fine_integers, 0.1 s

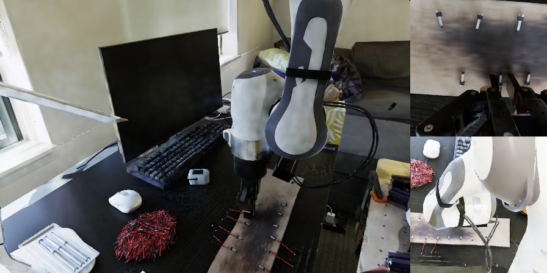R 380 99 19, -1 0 -100, -15 99 0, 17. Camera 158 611 497, 50 -75 -44, -84 -54 -5
38008,9879,1874,2341,-31236,-59,1678

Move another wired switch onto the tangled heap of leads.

37971,9756,1865,2347,-31333,-35,2
